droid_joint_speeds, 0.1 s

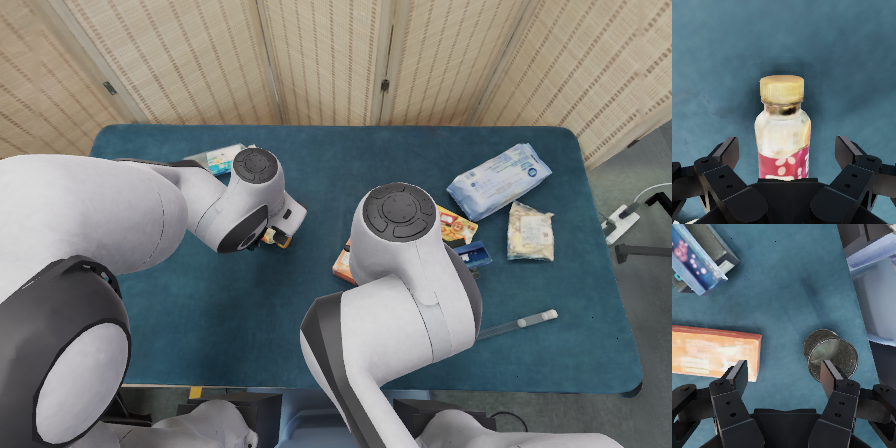R joints 15 -38 21 -161 16 124 87, 270 -63 229, 0 0 -100, -94 34 0, 64. L joints -3 10 -7 -147 28 157 38, 449 179 60, 7 15 -99, -89 46 0, 85. Camera 124 -16 867, 39 3 -92, 4 -100 -2

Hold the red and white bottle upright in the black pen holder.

[0.00, 0.00, 0.00, 0.00, 0.00, 0.00, 0.00, 0.25, -0.01, 0.11, 0.05, 0.03, 0.12, 0.08, -0.09, 0.00]
